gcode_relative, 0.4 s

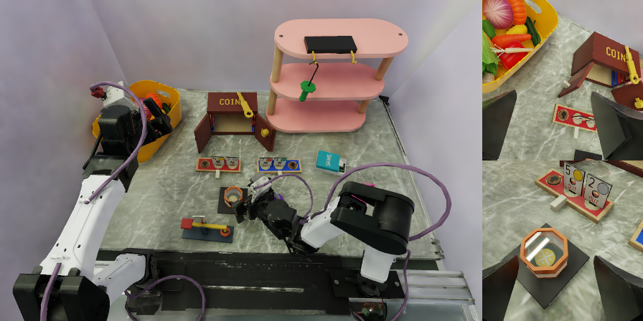R 240 42 66, 75 63 -19, 65 -76 1, 85. L 356 299 264, 94 5 -33, 18 -91 37, 85. Camera -144 44 846, 55 1 -83, 2 -100 1

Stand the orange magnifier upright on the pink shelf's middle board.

T1 G91 G1 X1.4 Y3.6 Z-5.9 A-0.3 B-0.3 C0.2 S85.2
